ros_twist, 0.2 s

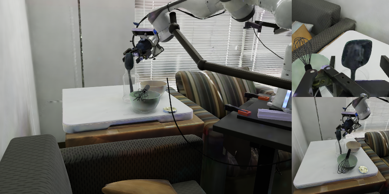R 724 121 212, -11 90 -43, 99 11 -1, 80. Camera -153 1066 405, 61 -74 -28, -77 -63 1

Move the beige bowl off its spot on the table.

twist: {linear: {x: 0.005, y: -0.039, z: 0.025}, angular: {x: 0.00, y: 0.00, z: 0.00}}
gripper: {position: 0.080}
